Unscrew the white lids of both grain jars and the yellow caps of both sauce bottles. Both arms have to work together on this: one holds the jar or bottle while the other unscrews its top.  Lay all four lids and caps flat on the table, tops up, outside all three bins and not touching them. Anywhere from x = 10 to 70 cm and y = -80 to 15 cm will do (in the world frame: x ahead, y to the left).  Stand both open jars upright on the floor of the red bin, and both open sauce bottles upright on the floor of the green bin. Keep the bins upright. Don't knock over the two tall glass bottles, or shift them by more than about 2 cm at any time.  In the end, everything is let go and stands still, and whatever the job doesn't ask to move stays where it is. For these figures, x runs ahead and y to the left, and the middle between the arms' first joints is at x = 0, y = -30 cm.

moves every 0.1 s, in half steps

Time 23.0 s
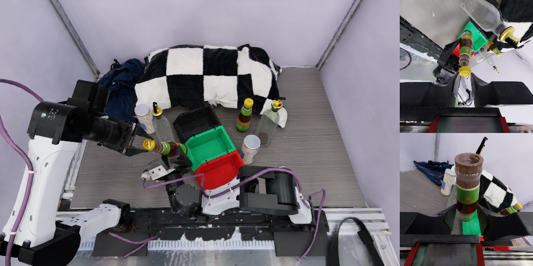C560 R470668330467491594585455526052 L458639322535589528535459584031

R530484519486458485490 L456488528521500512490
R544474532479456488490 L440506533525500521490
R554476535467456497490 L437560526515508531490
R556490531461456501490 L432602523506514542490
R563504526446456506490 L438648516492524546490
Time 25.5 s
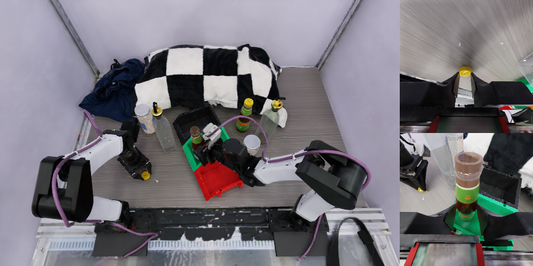C560 R492690344427528562564500576052 L439711322501600499573499568031

R502500522508512509490 L497502498
R505500519505512507490 L497502498
R504500518506512506490 L497502498
R505500519506512506490 L497502498
R505500519506512506490 L497502498
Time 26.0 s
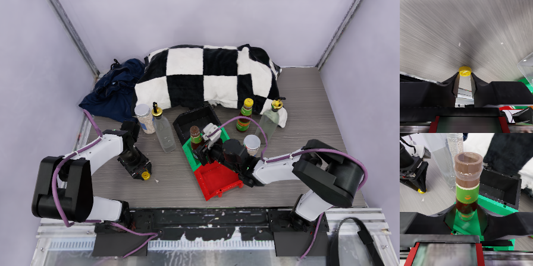C560 R492690345427526563565500576052 L439711322501600500573499568031

R506500517506510506490 L497502498
R507498513504508505490 L497502498
R507498508503506502490 L497502498
R504498505 L497502498
R503498504 L497502498
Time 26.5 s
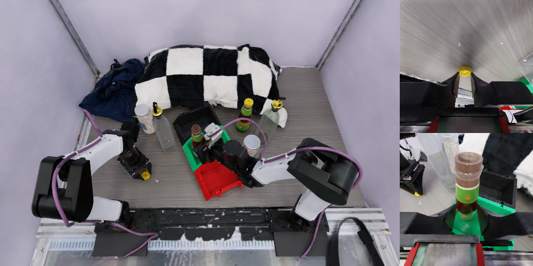C560 R492690346429523566568500573052 L439711322501600500573499568031

L497502498
L497502498
L497502498
R498500499500498500518 L497504498499500502527
R498500499500498500518 L497504498499500502527
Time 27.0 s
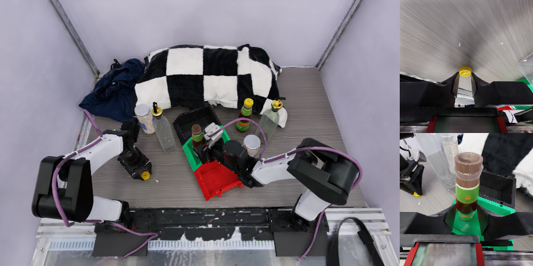C560 R492688347429521567569500573060 L439711322500600499573500568044

R498500499498498499517 L497502498499500502524
R503518495493498492500 L502496501
R515526486490498485500 L504482497499498497500
R524522477488500484500 L505470491497498498500
R540506461488500484500 L504440489
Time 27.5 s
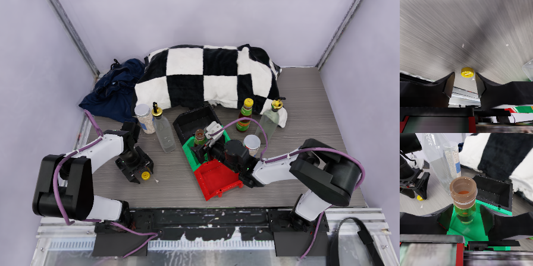C560 R492685347428518567569500573069 L438711321499600497574503568056

R557494447490500485500 L504412489497498498500
R572494437487502483500 L505384498
R578500436486504480500 L504374497499498497500
R575504441486512476513 L504396493499498497500
R573514447486522472513 L505420491499498497500
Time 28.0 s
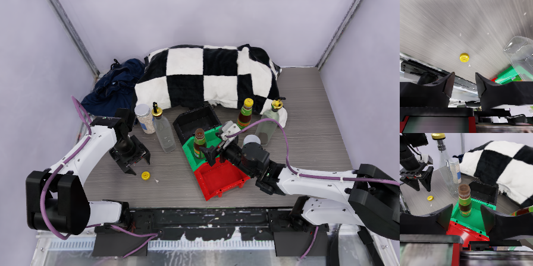C560 R501671340429513569570501572072 L439695324499600501574500567056

R593512461488544473510 L503452486
R617508472489564475500 L502468488
R644496489492584482500 L505478491
R660484501495598488500 L505480496
R662482511499602493500 L504480500
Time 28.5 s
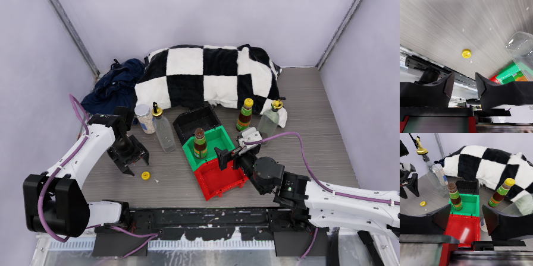C560 R519660333456512589590502544082 L438691322499600499574502567056

R656478512505602496500 L504480500
R635496514506590494500 L504482500
R610510512506576494500 L504488500
R576536515505554491500 L503494499
R550558517501534489500
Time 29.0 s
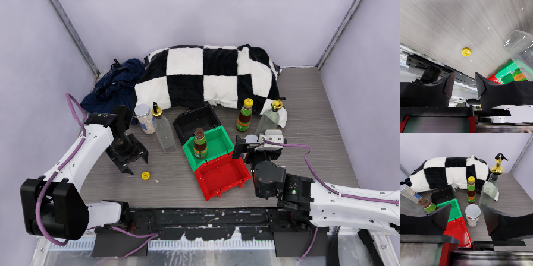C560 R536656336497507600600507503082 L438689323499600500574501567056

R533572514497520485500
R528576511494512478500
R522556506496508479500
R517544503495504481500
R516536500494504478500
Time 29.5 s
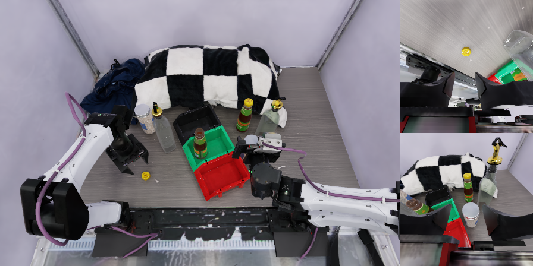C560 R538663338503505600600509496082 L439689322499600500574501567056

R516532500494504478500
R515534497492502477500
R517536498493502475500
R515536497493502475500
R514530499494502478500
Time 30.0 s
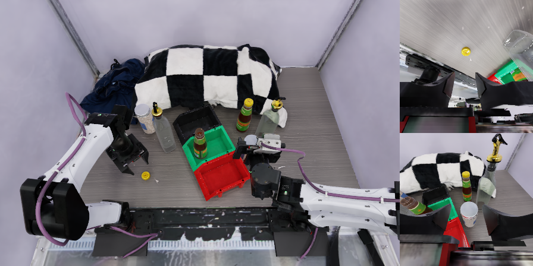C560 R539665338504506600600504496082 L439689322500600500574500568056

R508518498494502485500
R505508498497502494500
R503502499
hold
R497492501
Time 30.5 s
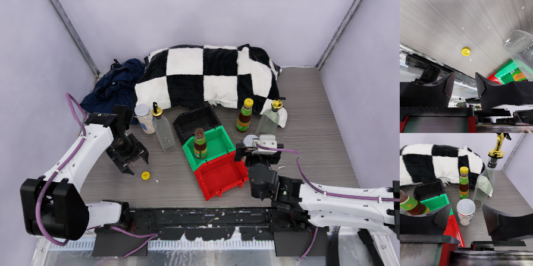C560 R541668338505508600600496495082 L439689322500600500574500568056

R497492501502500505500
R497492501503500506500
R497492501503500506500
R497492501503500506500
R497494501
R498496499
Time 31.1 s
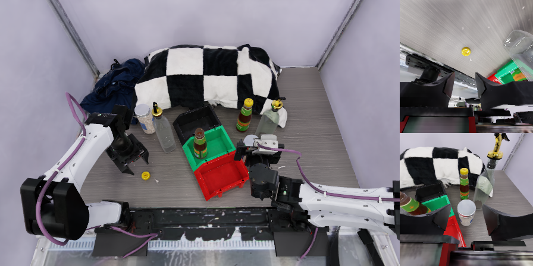C560 R540667338505507600600499495082 L439689322500600500574501568056

hold
hold
hold
hold
hold
R496516507501498503500
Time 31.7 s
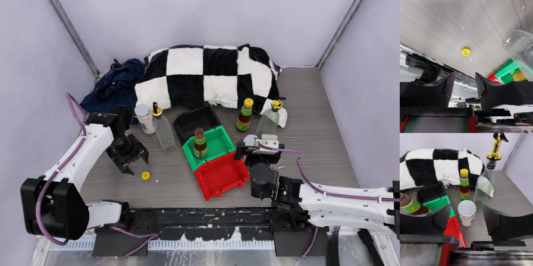C560 R540666338505507600600500495082 L439689322500600500574501568056

R492528514502498508500
R493556521502498508500
R493576528503496506500
R493578528502494505500
R493568528503494506500
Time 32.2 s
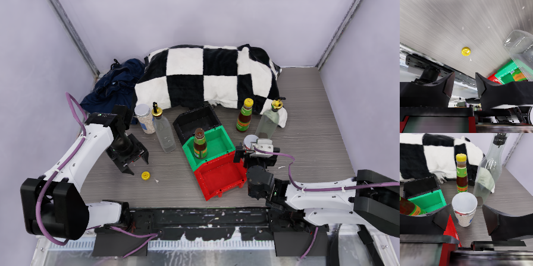C560 R542681341508508599600497492082 L439689322500600500574501568056

R488538521504494509500
R488524516504494509500
R490506510504494509493
R493502508503496506493
R494502506501496503483
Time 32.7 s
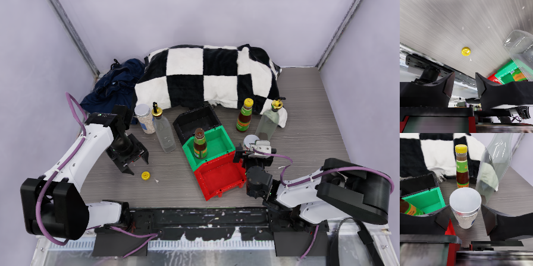C560 R541685343507507599600500493074 L439689322500600500574501568056

R495506504500496500488
R498508503498496499472
R498510503499496497479
R499510502497496496485
R499510502497496496485
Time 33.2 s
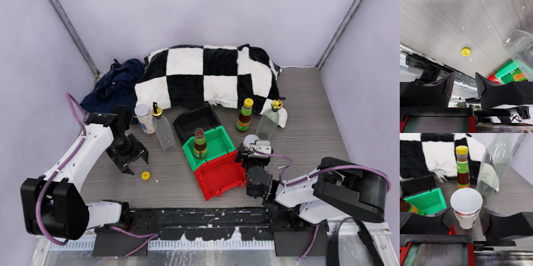C560 R541685343507506600600500493060 L439689322500600500574501568056

R503504502495496493485
R507498499492496486490
R512472500490496485490
R513448501492498486490
R509410505495498493490
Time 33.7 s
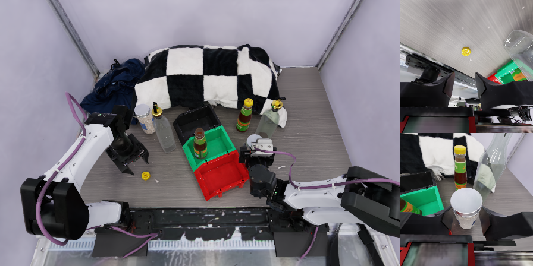C560 R544682343506510599600494495060 L439689322500600500574501568056

R498380512
R495368513499498502490
R498370512501498503490
R484388500502494497490
R466396490503490495490
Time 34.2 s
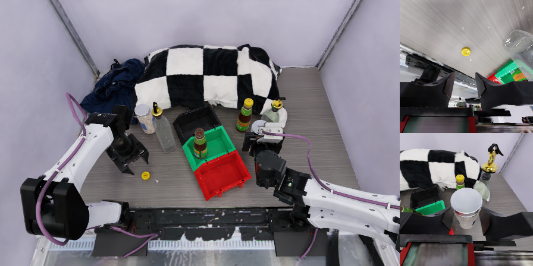C560 R544663344506509599600496494060 L439689322500600500574501568056

R424408471506480490490
R394412456510474490490
R370428445511472488490
R366440440513476489490
R365444442515482494490 L501474498500498491517
